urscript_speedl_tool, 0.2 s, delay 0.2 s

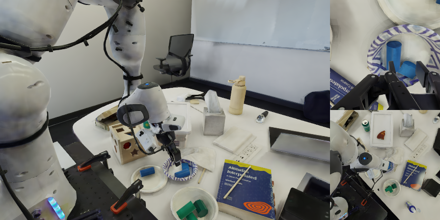R 31 539 625, 27 96 0, -40 11 91, 36. Camera 622, -1 44 90, 100 2 0

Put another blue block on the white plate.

speedl(in_tool([0.006, 0.003, 0.001, -0.01, 0.00, 0.01]), a=5)
rq_move(151)
